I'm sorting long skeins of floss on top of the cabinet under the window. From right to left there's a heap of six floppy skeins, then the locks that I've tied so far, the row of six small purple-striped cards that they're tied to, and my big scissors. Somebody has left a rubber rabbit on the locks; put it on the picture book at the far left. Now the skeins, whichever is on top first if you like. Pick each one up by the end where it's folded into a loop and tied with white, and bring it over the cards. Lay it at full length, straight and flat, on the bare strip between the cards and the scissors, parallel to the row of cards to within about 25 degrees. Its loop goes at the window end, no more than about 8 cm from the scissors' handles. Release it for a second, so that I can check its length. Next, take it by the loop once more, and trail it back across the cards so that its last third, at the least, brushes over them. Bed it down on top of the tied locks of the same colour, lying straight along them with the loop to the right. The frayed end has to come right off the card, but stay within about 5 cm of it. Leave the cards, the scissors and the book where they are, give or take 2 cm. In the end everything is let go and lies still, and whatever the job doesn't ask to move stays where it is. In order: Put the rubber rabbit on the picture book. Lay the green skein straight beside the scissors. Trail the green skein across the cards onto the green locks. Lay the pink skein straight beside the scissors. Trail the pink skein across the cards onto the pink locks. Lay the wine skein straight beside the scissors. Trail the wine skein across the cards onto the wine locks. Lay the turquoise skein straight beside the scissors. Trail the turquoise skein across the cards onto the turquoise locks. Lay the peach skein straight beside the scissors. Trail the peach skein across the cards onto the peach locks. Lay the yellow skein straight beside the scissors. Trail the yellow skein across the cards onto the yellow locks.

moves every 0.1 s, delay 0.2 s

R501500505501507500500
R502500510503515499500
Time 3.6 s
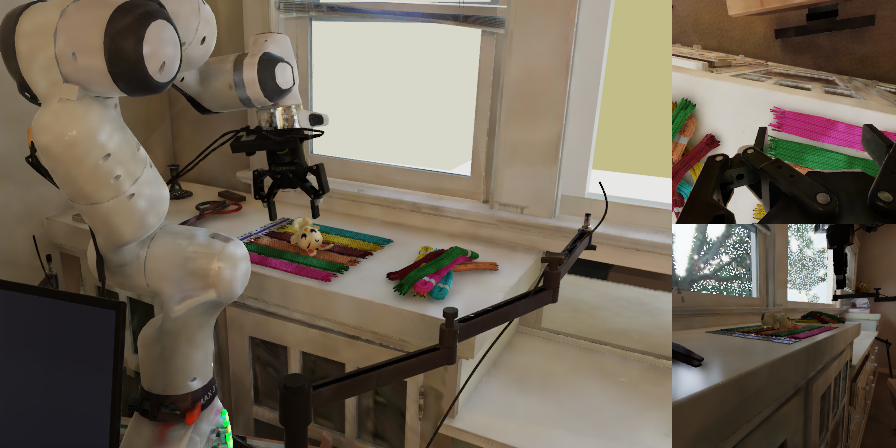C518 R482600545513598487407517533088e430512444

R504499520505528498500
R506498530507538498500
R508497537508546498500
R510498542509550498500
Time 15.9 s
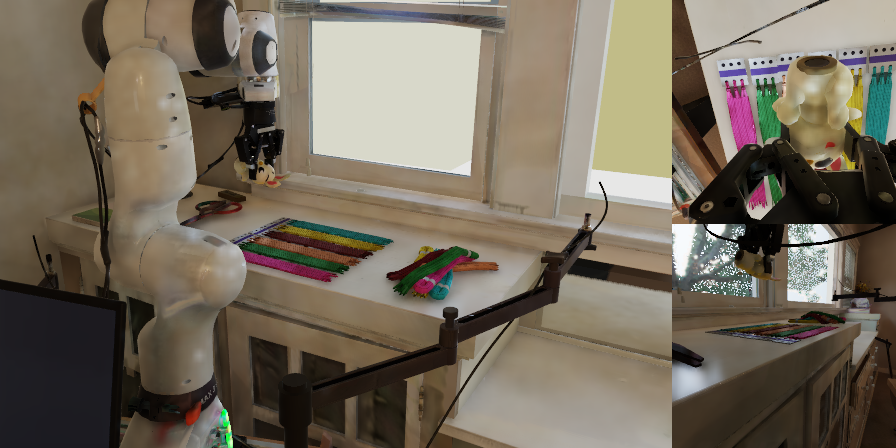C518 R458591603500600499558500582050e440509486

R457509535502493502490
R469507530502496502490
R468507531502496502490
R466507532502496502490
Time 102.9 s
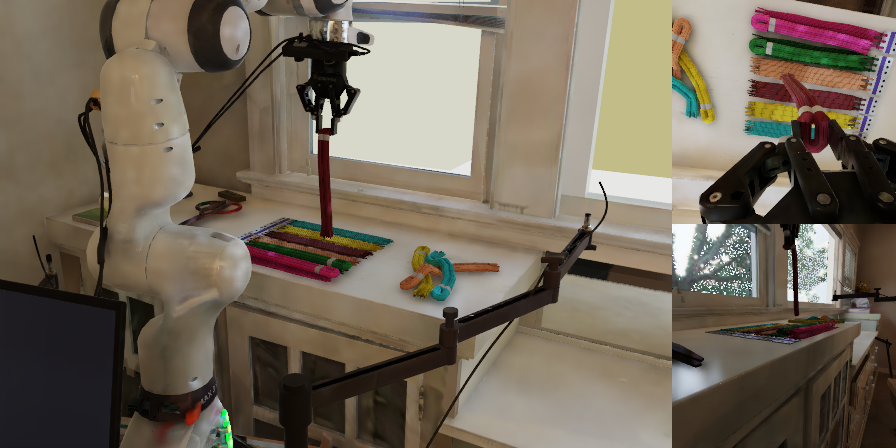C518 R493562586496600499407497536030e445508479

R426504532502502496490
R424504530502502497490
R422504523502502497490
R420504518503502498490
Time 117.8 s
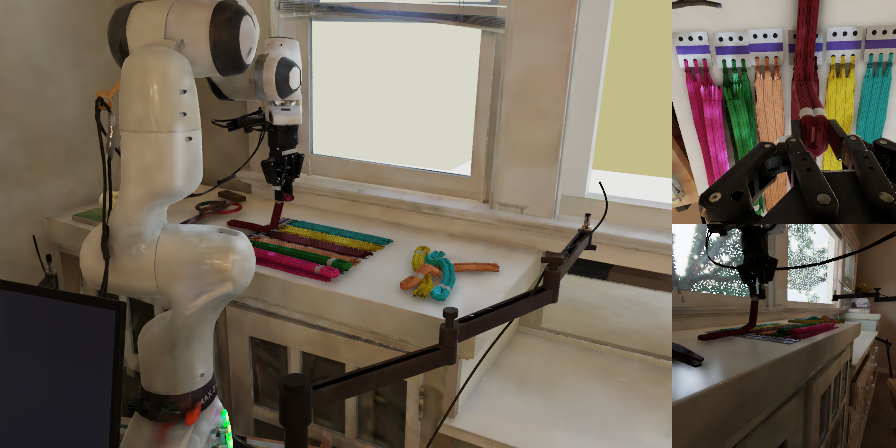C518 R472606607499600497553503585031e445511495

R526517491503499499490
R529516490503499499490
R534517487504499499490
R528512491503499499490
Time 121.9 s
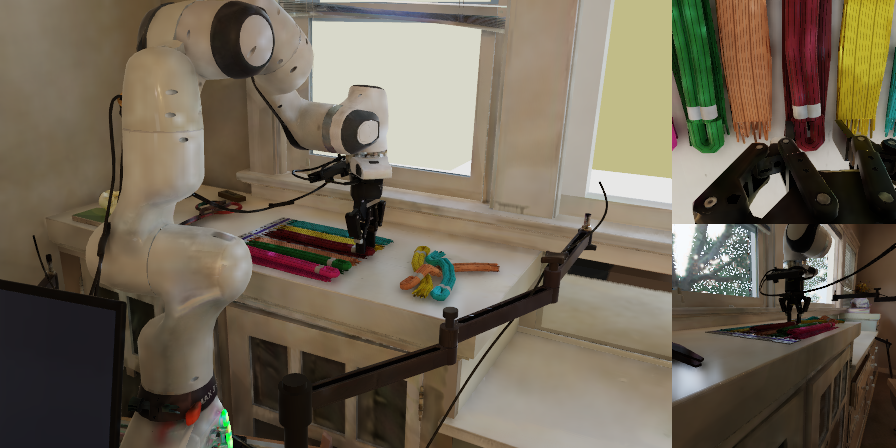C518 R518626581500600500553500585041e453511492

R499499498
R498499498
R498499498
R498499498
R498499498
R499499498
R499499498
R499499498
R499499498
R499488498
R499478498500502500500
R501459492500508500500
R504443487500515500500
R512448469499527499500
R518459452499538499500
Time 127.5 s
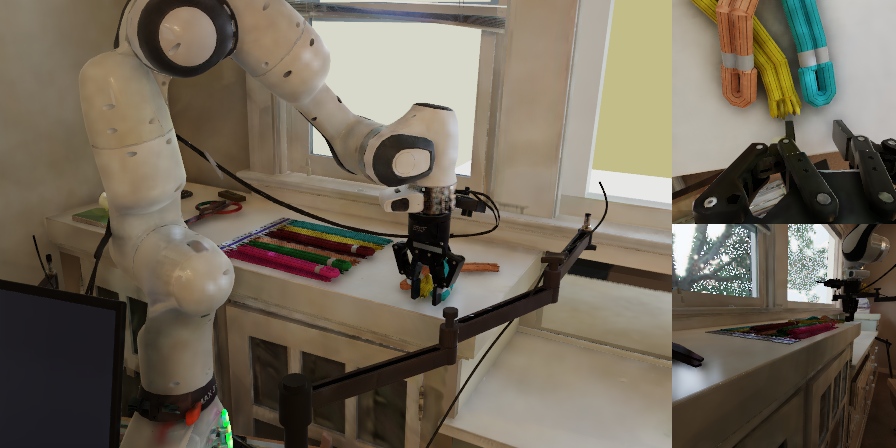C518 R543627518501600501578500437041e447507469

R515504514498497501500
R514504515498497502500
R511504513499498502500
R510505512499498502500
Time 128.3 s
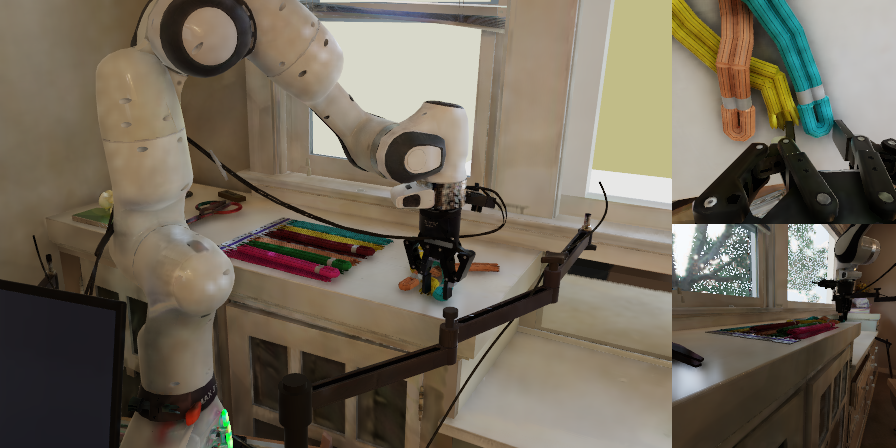C518 R549627523502600502578499437041e452508474

R506505509498497502500
R504505507498497503500
R503505506498498503500
R502505505498498503500
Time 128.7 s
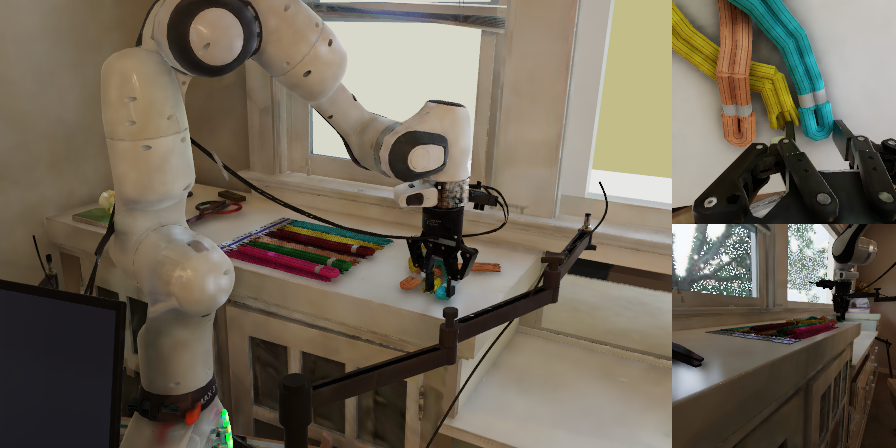C518 R551627525502600502578499437041e454508475

R502505504498497503500
R501505503498498503500
R500505502498498502500
R500505501
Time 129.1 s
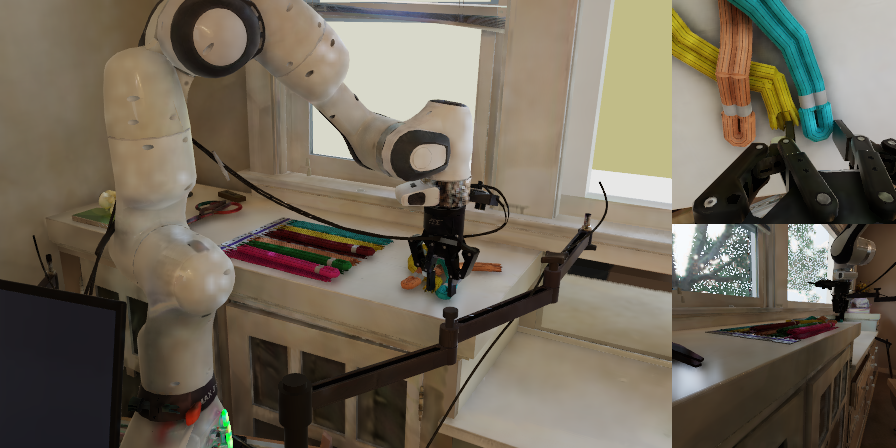C518 R551627526502600501578499438041e455509476

R499505500
R499505499
R498505498
R498505498
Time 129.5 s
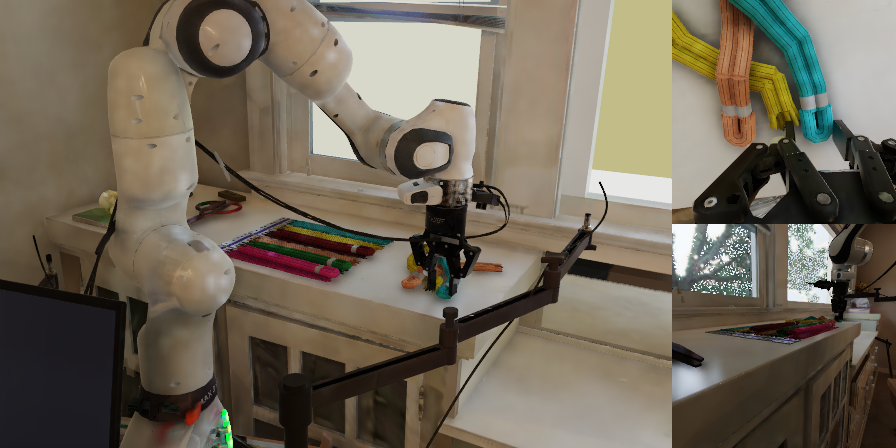C518 R552627527501600500579500439041e456509477

R498505498
R498505498
R498505498
R498496498
R498487498
R498474498
R499460498
R499456496
R498456495
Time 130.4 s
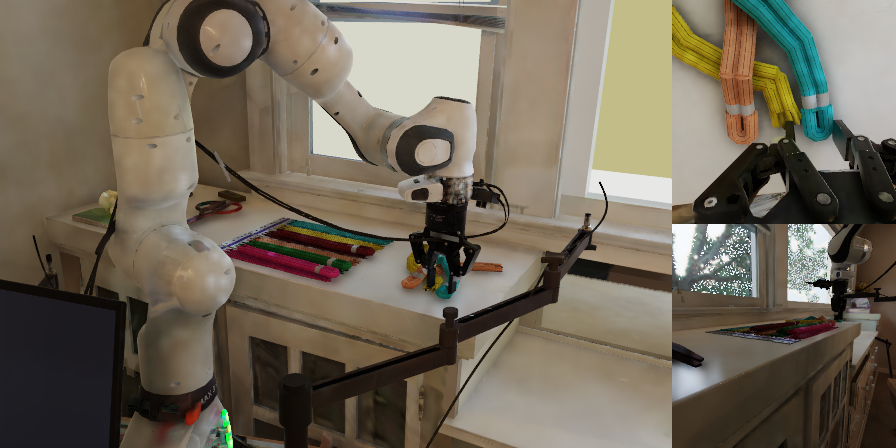C518 R552625528499600499580500439041e456509477

R496467493
R495477492
R495485492
R496489492
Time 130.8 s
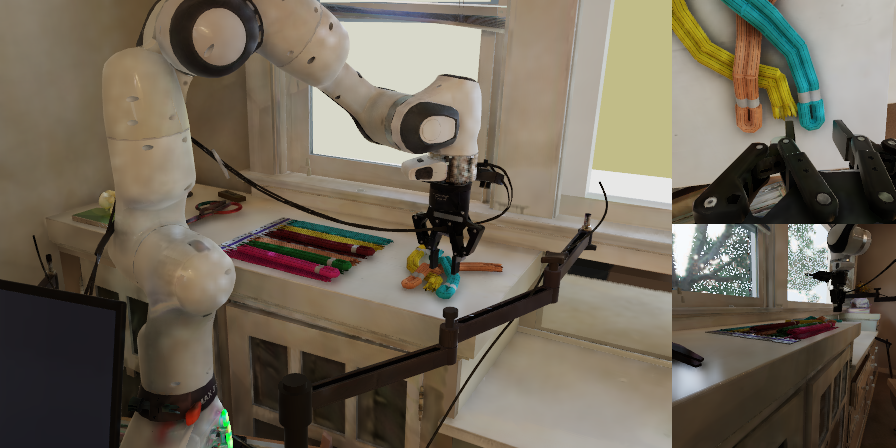C518 R552616529499600500580501439041e454508476

R496490492
R496490492
R496490492
R497493494
R497496495
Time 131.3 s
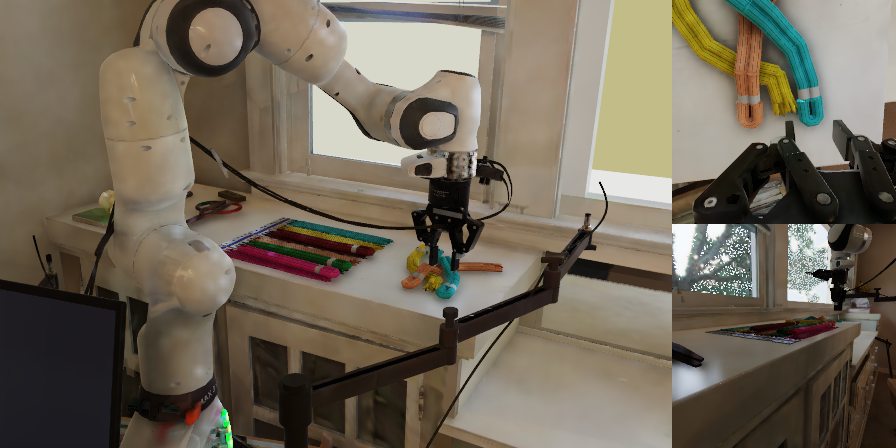C518 R552614528499600500580501440041e453508475

R497501497
R498503498
R499503499
R501502501
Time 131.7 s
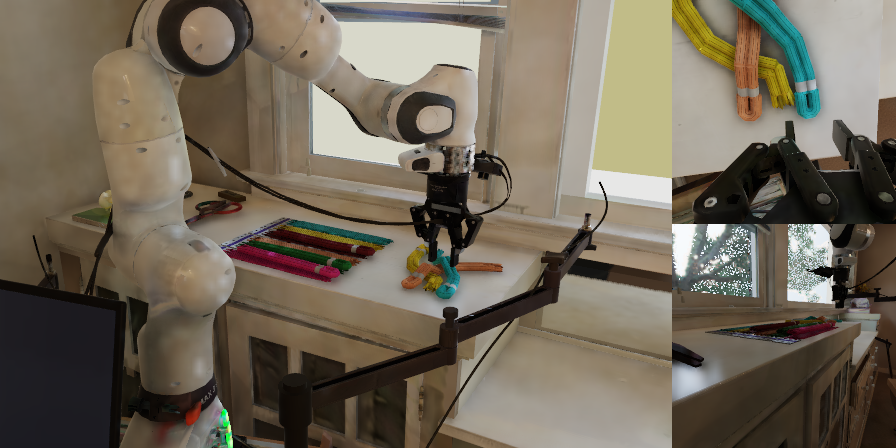C518 R551612527500600500579500439041e451508473

R502501501
R503500502
R503500502
R503500502
R503500502
R503500502
R503500502
R503500501
R502501501
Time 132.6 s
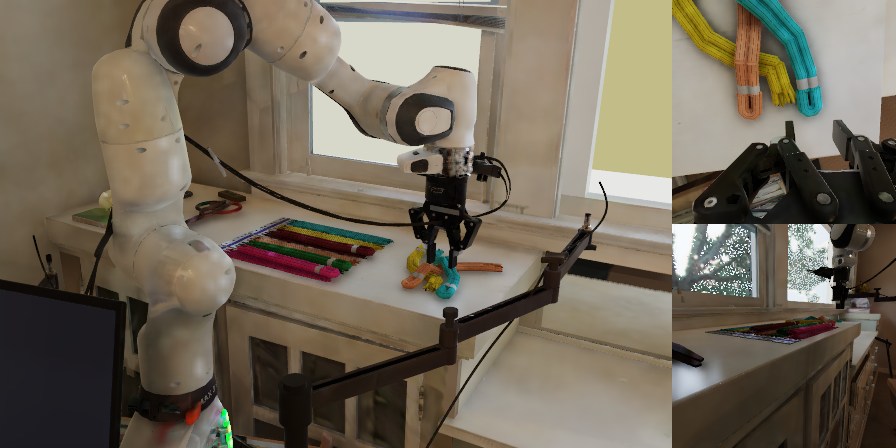C518 R551613526500600499579500439041e451508473

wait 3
R501507498500496501500
R502513496500492501500
R502524493500487501500
R502533491501483501500
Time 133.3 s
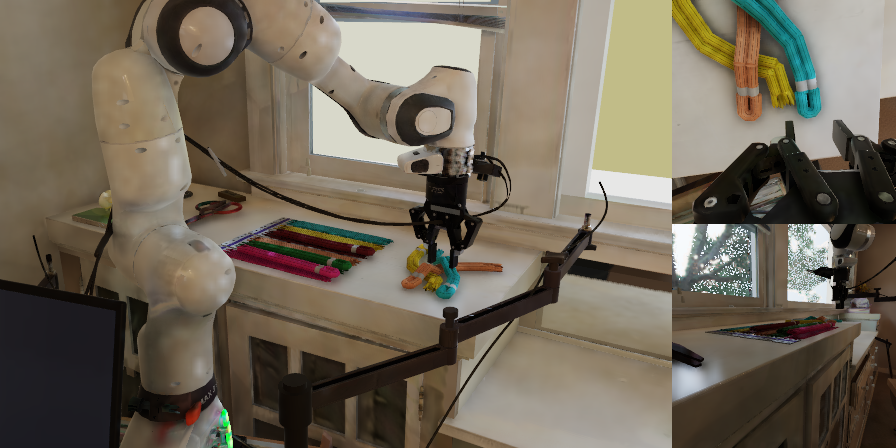C518 R551613526500600500580499440041e451508473

R500534492501486501500
R499532495501490501500
R498527499501495501500
R498523501501497501500
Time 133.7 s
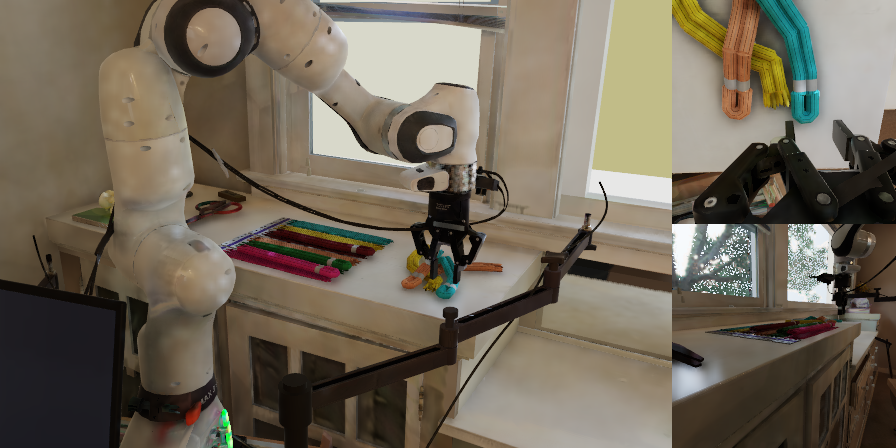C518 R552621524500600499587499450041e453508475

R497516502
R497510502502498501500
R499505506502498501500
R501503509502498501500
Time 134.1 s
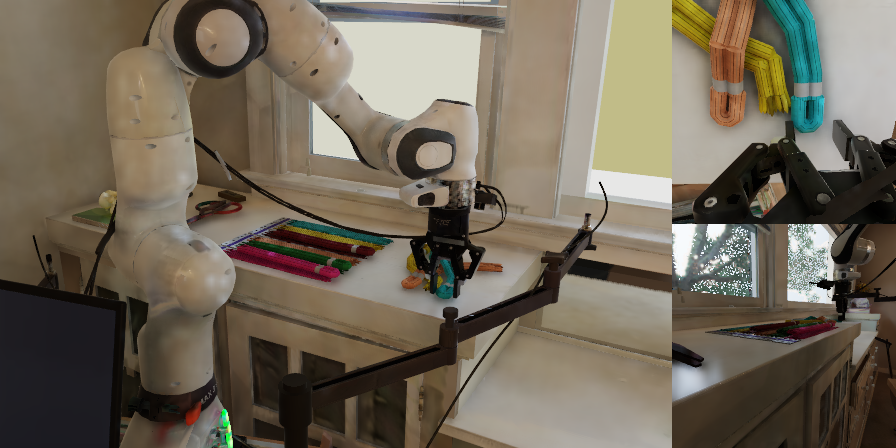C518 R553627523501600498588499452041e456509477

R502503512502498501500
R502503511
R503503512
R504502512
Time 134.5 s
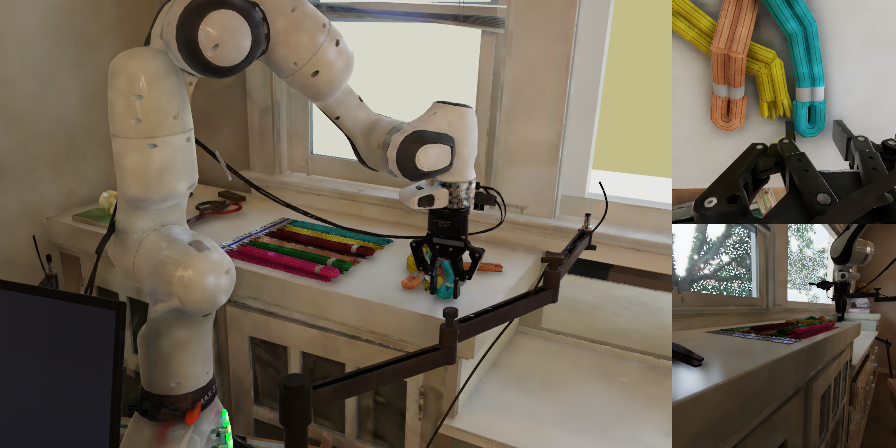C518 R553627524501600499588498452041e456509477

R505502513
R505502513
R504502511
R502502509
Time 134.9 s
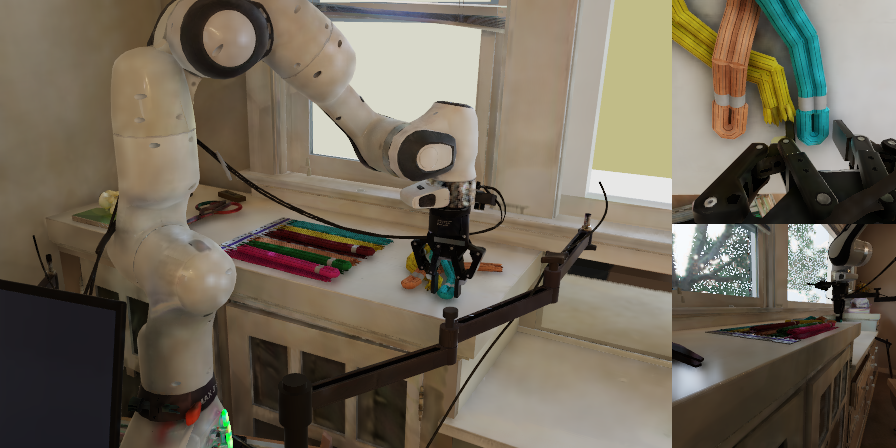C518 R554628526501600499588498452041e457509478

R501502508
R500501507
R500501506
R499501506
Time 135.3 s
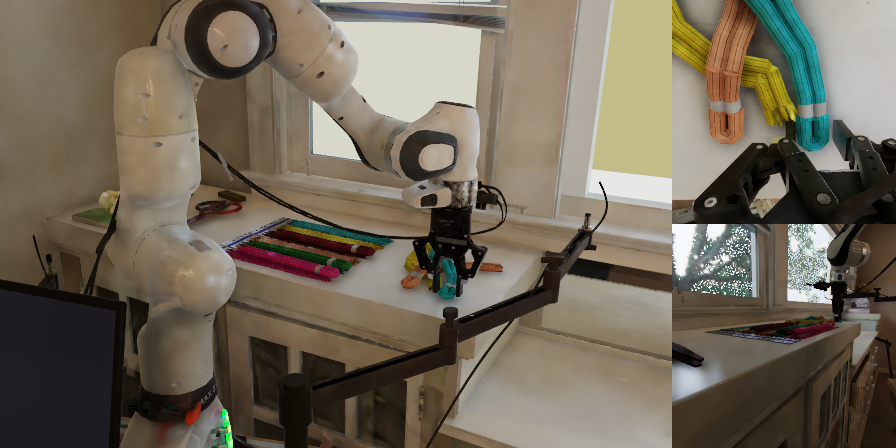C518 R555628527501600499588498453041e458510479

R499501505
R500501503
hold
hold
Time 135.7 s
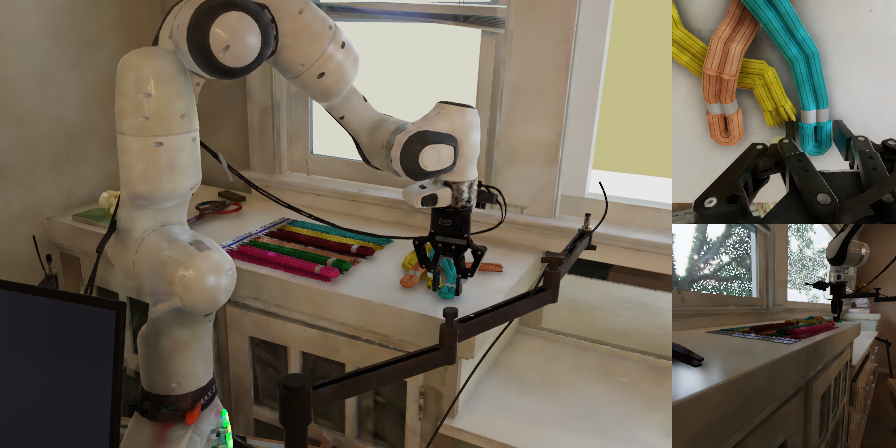C518 R555628529501600500588499453041e458510480

R499500498
R498500497
R498500497
R498500498
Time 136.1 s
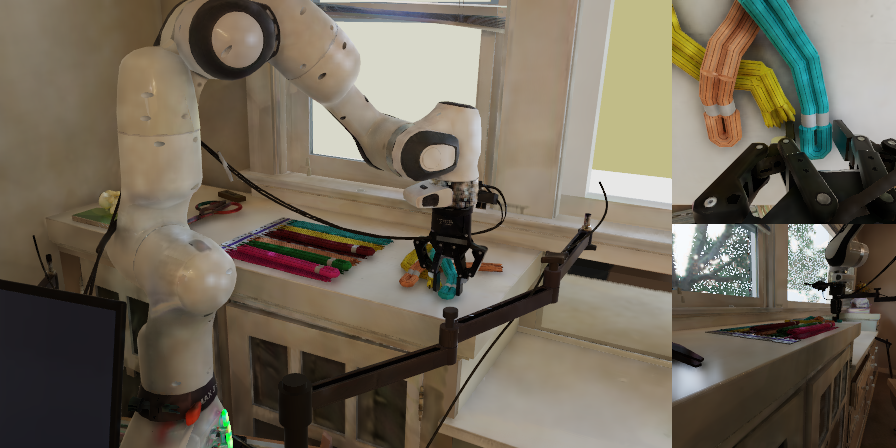C518 R555628530501600500589500454041e459510480

R499499498
hold
hold
hold
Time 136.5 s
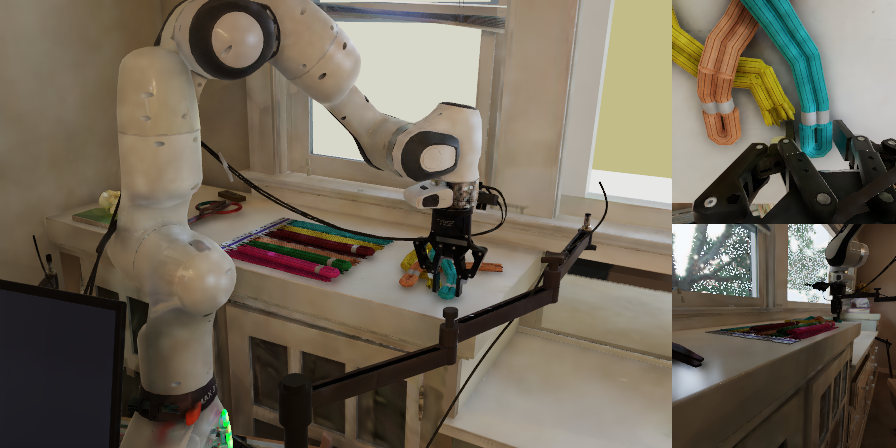C518 R555628529500600500588500453041e459510480

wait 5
R499500500500500500460
R499500500500500500460
R499500500500500500461
R499500500500500500470
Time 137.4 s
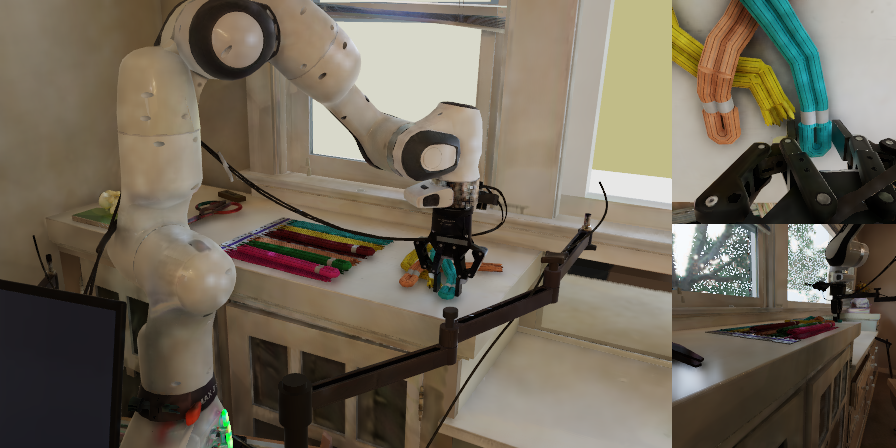C518 R555628529500600500588500453030e459510480

R499500500500500500470
R499500500500500500470
hold
hold
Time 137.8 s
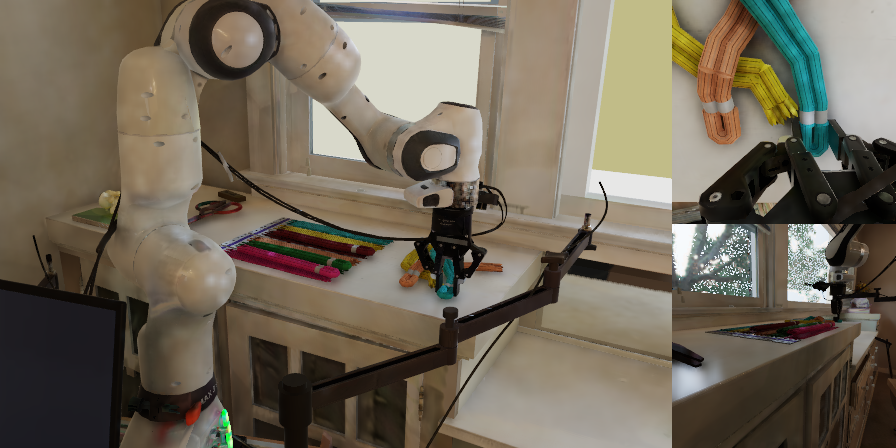C518 R555628529500600500588500453030e459510480

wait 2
R500489502
R500477505
R502456510500499500490
R503439515500497499490
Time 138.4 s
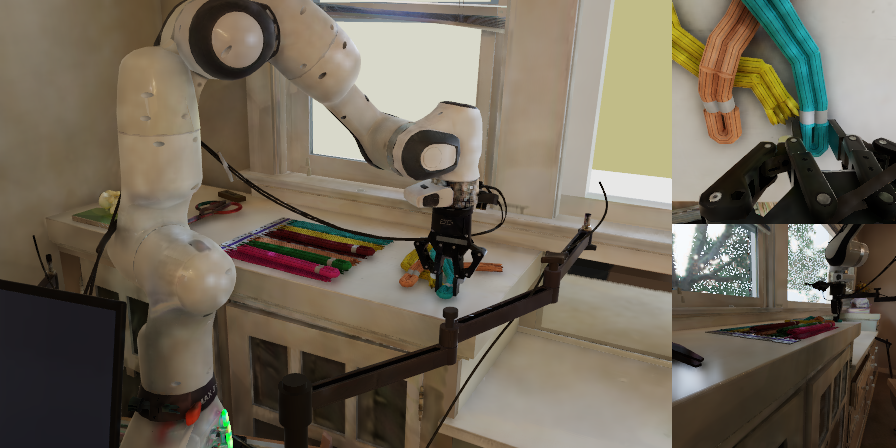C518 R555627529499600500589500454030e458510480

R505425520500490499490
R506419523500483499490
R507418526499473498490
R509420528499465498490
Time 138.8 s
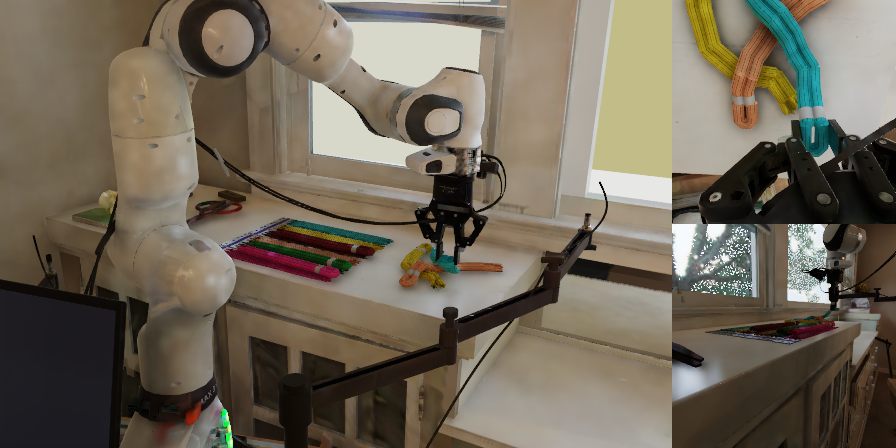C518 R555611534499600501591502459030e455509478

R510422530499461498490
R512424531498459499490
R514429531498460499490
R516435532498462499490
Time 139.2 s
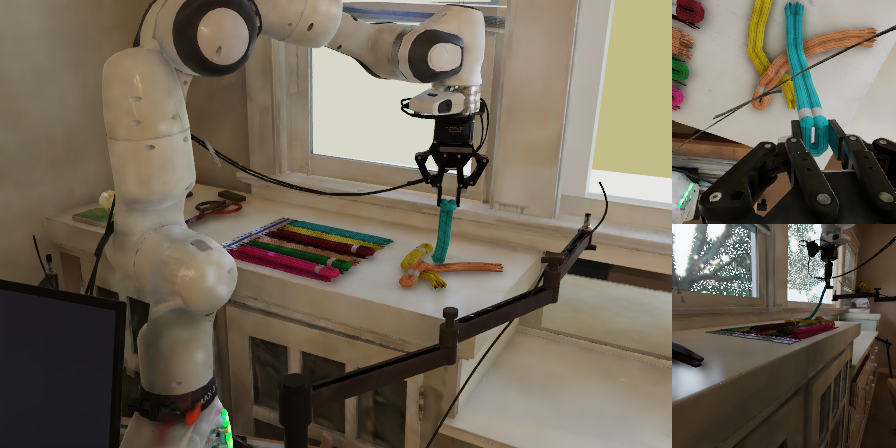C518 R555585542499600502600501492030e454508477

R517451529498470499490
R517465526498476500490
R515483519498486500490
R514495514498492501490
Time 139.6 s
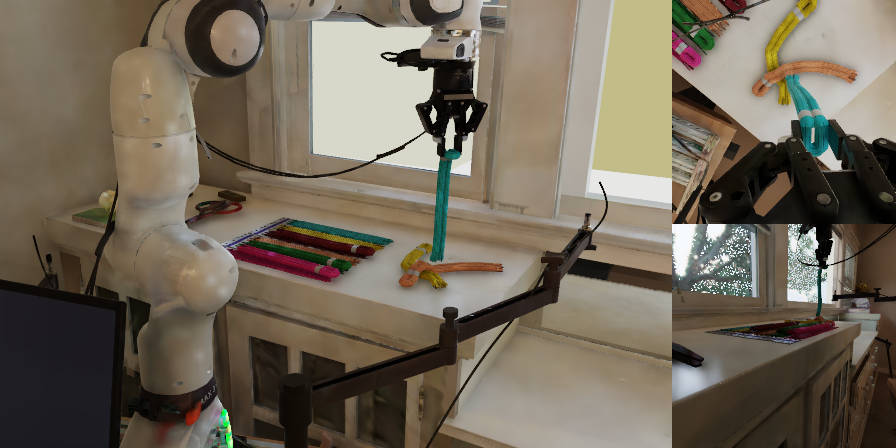C518 R555564549500600502596499529030e456509481

R512502510498497501490
R510504508
R509504507
R508504506
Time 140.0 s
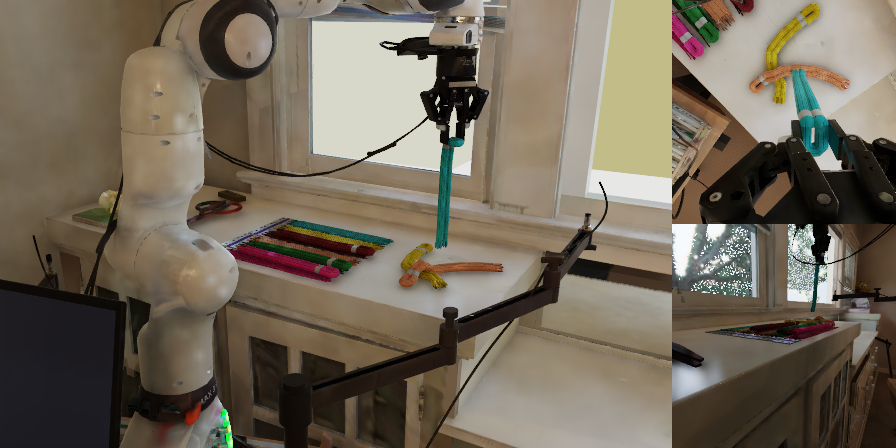C518 R557560551500600500593500538030e459511484

R507503505
R505502503
R503501501
hold
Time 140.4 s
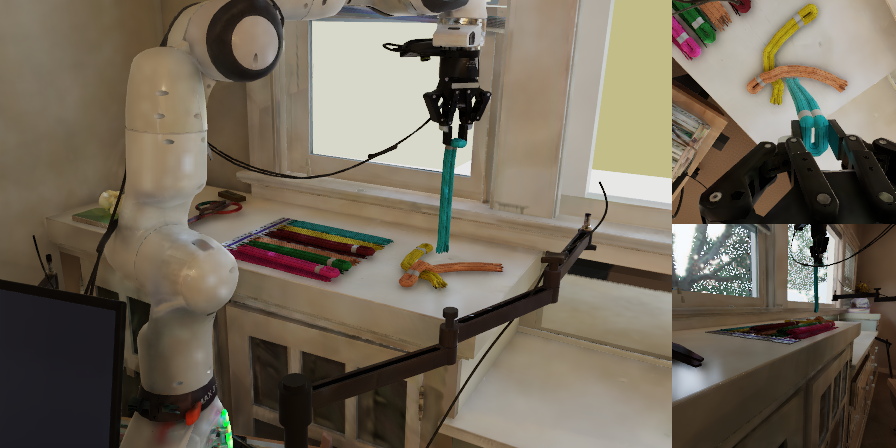C518 R559561553499600500593501538030e461512486

hold
hold
hold
hold
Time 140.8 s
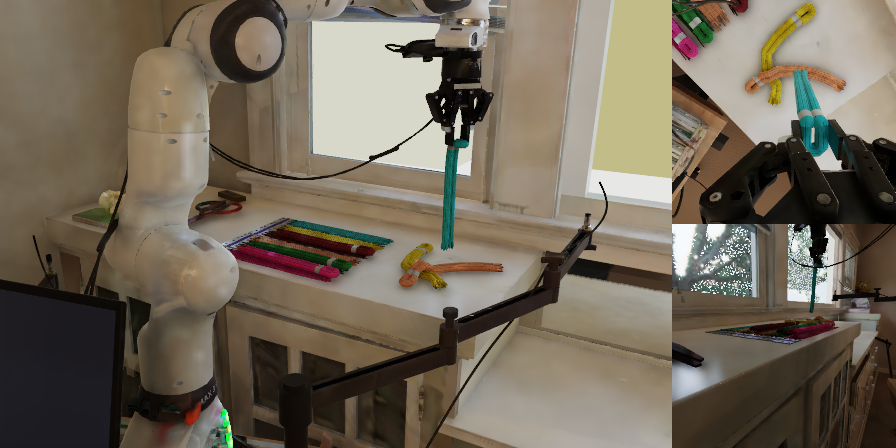C518 R559561553499600499593501538030e462512487

hold
hold
hold
hold
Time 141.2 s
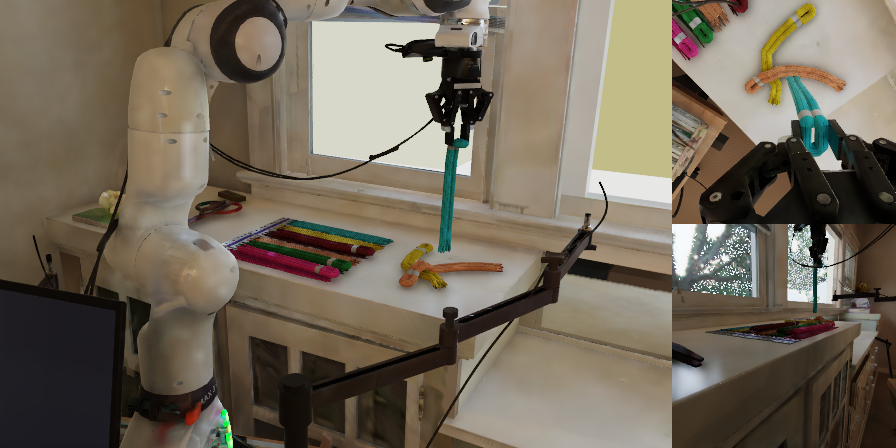C518 R559561553499600499593501538030e462512487

hold
hold
hold
hold
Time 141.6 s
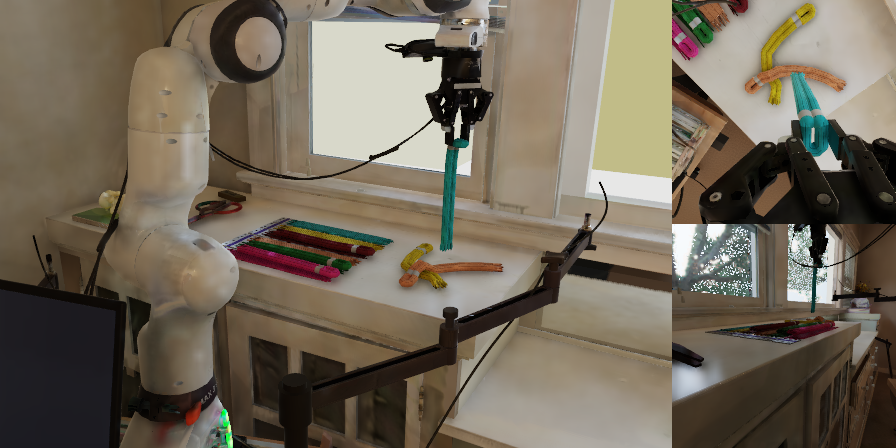C518 R559561553499600499593501538030e462512487

hold
hold
hold
hold
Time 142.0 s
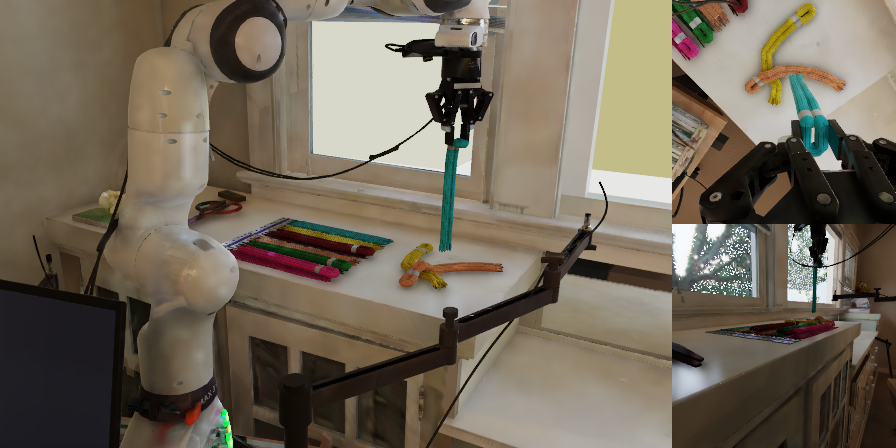C518 R559561553500600500593501538030e462512487

hold
hold
hold
hold
hold
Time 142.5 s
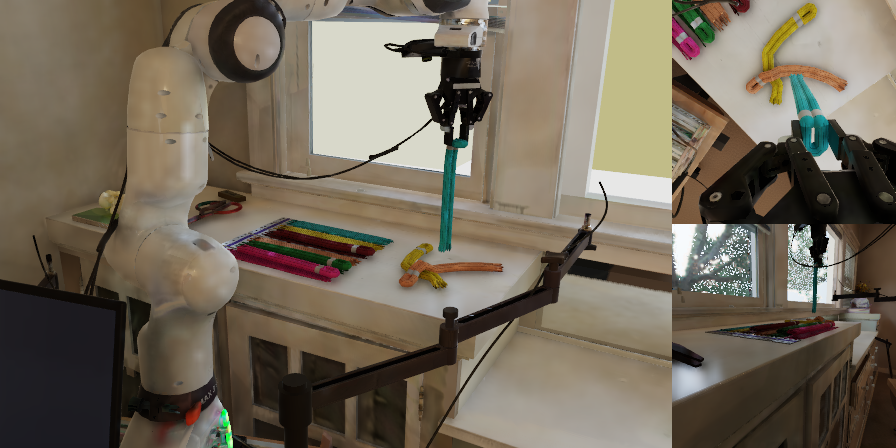C518 R559561553499600499593501538030e461512486

hold
R489500506501495499490
R478501512501490499490
R458501522501481499490
R443501529501474499490
R431501535501469498490
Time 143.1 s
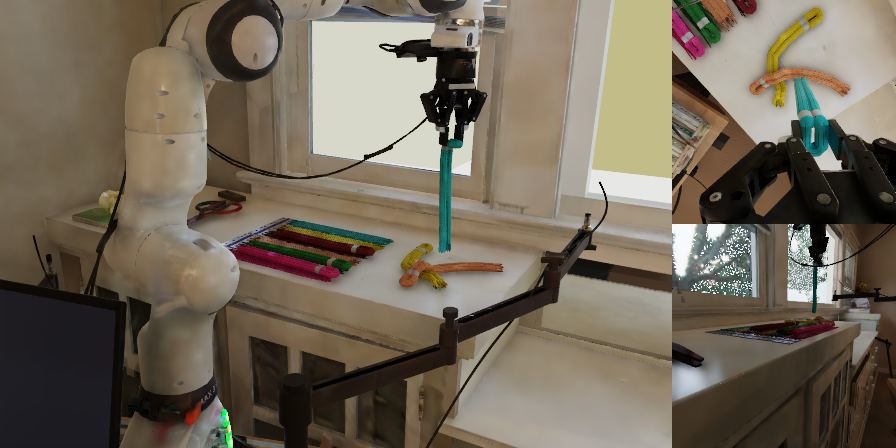C518 R555562554498600499590502543030e460511486

R425502536501466497490
R424503535501465496490
R425504533501464496490
R427504532501464496490
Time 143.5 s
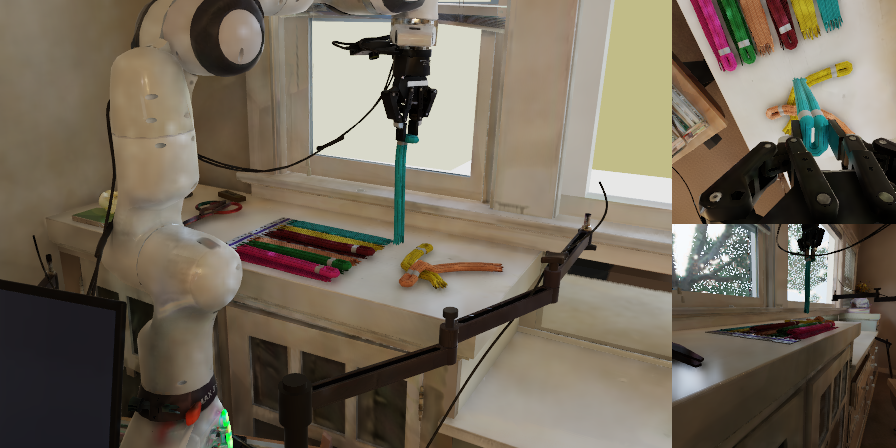C518 R533561566496600500573503568030e452509482

R429504533501464496490
R430504534501464496490
R430504536501464496490
R430504538501464497490
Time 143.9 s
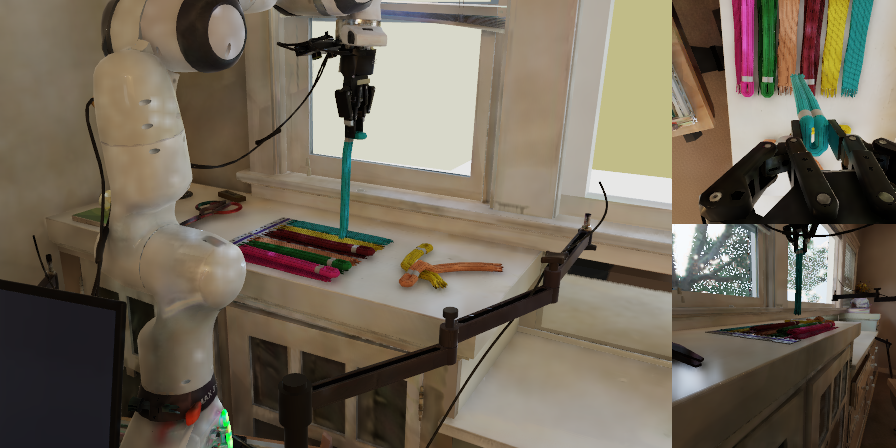C518 R508562577497600499543502590030e445507478

R430503539502464497490
R430503539502464498490
R429503539502464498490
R427503536502463499490
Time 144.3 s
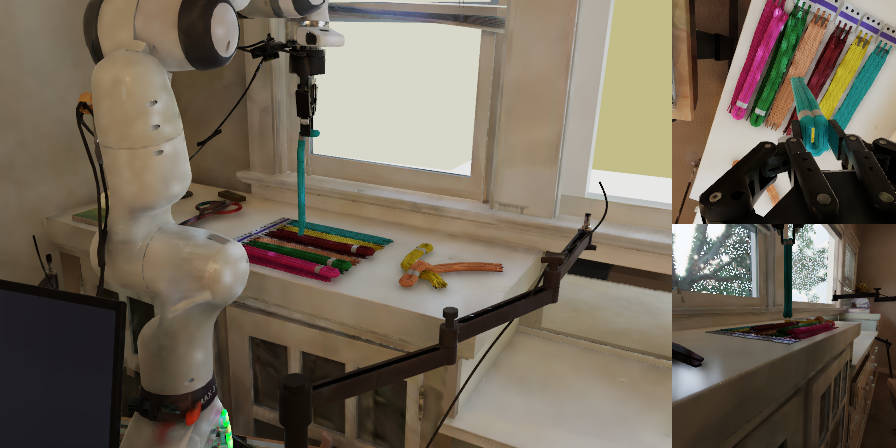C518 R483563587498600498507502600030e442507477

R425503534502463499490
R423504527502462500490
R421503521502462500490
R421503509502462500490
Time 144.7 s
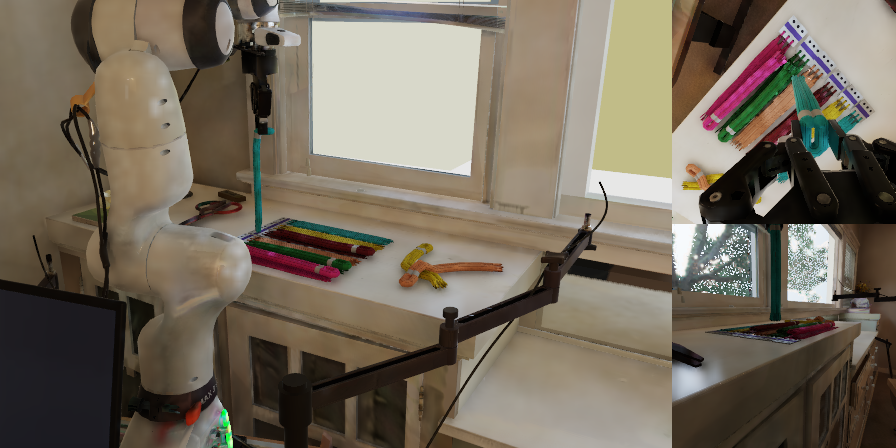C518 R458564595500600498469502595030e439507478

R421503498502463500490
R424509493502463500490
R428514490503463500490
R456526505503472500490
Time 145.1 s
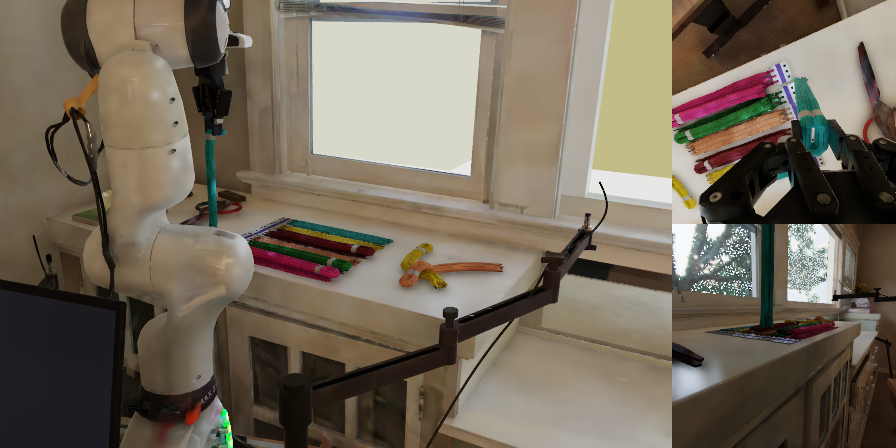C518 R432565596500600498435502576030e436507478

R483536521503481500490
R509542535502490501490
R522545545502495501490
R530549553
